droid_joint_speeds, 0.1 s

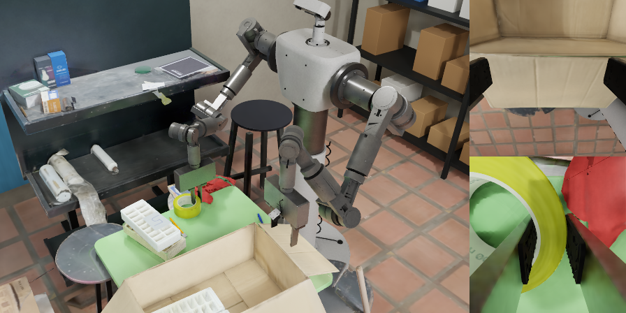R joints 145 -99 -116 -57 18 110 118, 491 -111 31, 0 0 -100, -100 -1 0, 21. L joints -133 -76 115 -113 -45 141 -47, 472 419 251, -1 0 -100, -3 -100 0, 94. Camera 1255 1299 1341, -46 -68 -56, -83 56 0

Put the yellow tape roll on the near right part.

[0.01, 0.00, 0.00, -0.01, -0.01, 0.01, 0.01, 1.00, 0.00, 0.00, 0.00, 0.00, 0.00, 0.00, 0.00, 0.00]
